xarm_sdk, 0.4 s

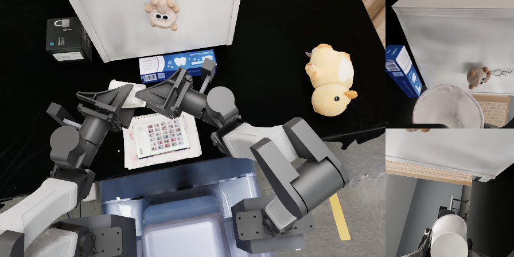R 307 46 183, 53 85 6, 17 -3 -99, 70. L 324 73 179, 88 -46 -5, 5 -1 100, 66. Camera 3 -48 830, 32 -2 -95, -11 -99 -2
right.set_servo_cartesian([307.5, 46.3, 182.7, -86.6, -9.1, -32.4])
right.set_gripper_position(808)
left.set_servo_cartesian([323.8, 73.0, 178.8, 92.7, 1.0, 62.4])
left.set_gripper_position(762)

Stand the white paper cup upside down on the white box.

right.set_servo_cartesian([312.5, 44.6, 179.9, -87.2, -9.1, -33.8])
right.set_gripper_position(720)
left.set_servo_cartesian([323.5, 73.2, 178.8, 92.5, 1.0, 62.4])
left.set_gripper_position(736)
